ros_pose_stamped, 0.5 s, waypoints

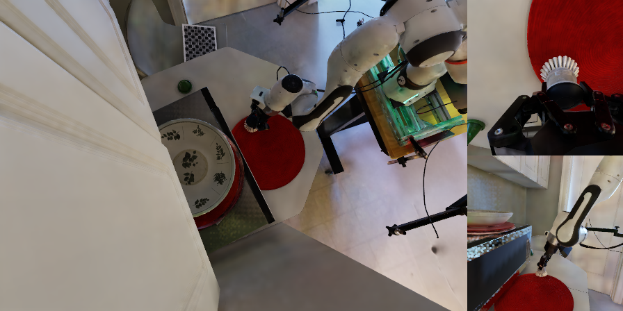R 642 -88 90, 32 -1 -95, 8 100 1, 55. Camera 842 193 1249, -5 -14 -99, -94 35 0
pose: {position: {x: 0.6424, y: -0.0880, z: 0.0901}, orientation: {x: 0.039, y: 0.986, z: 0.000, w: 0.164}}
gripper: {position: 0.0546}

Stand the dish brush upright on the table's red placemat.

pose: {position: {x: 0.6229, y: -0.0295, z: 0.0650}, orientation: {x: 0.014, y: 0.985, z: -0.003, w: 0.170}}
gripper: {position: 0.0417}
